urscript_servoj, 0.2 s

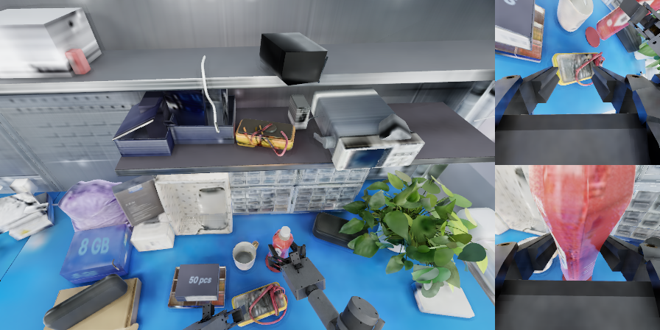R joints 88 -99 -113 -85 -55 26 59, 505 -111 145, 87 29 -41, 32 -95 0, 60. L joints 88 90 -13 -101 33 68 -112, 301 49 130, 47 -45 -76, 5 -85 53, 51. Torso joints 111. Base. Camera 104 4 926, 72 0 -70, -1 -100 -1
servoj([1.5344, -1.7222, -1.9749, -1.4775, -0.9663, 0.4542, 1.0360]) # right
rq_move(50) # right
servoj([1.5407, 1.5680, -0.2202, -1.7551, 0.5712, 1.1944, -1.9630]) # left
rq_move(81) # left
set_torso([0.111])
set_base([0.000, 0.000, 0.0000])

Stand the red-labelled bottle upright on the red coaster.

servoj([1.5794, -1.7224, -1.9825, -1.4490, -0.8793, 0.5197, 0.9961]) # right
rq_move(190) # right
rq_move(84) # left
